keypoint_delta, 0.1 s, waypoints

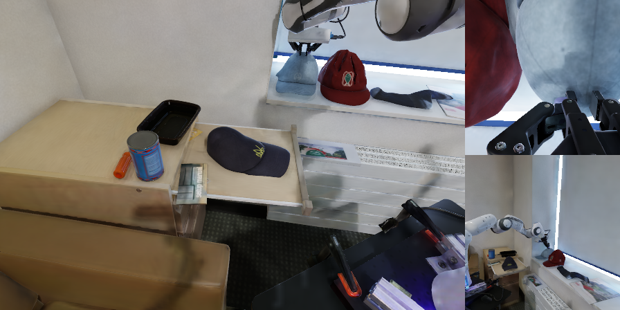R 304 323 1002, 19 89 41, -96 8 27, 17. Camera 438, 4 66 75, 100 -6 0

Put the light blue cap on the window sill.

R494509502478504502510501492
